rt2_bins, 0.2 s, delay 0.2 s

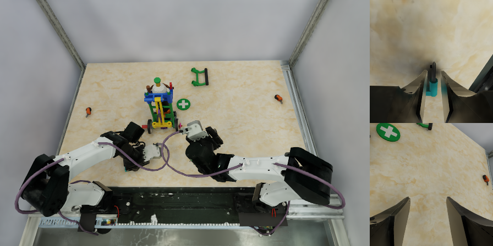R 253 -105 138, 97 0 -25, 13 -86 49, 54. L 153 199 18, 0 -26 -96, -97 -24 7, 21. Camera -158 -46 946, 49 4 -87, 1 -100 -4

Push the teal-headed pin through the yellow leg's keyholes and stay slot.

0 128 128 128 128 128 128 97 128 128 134 128 128 128 255
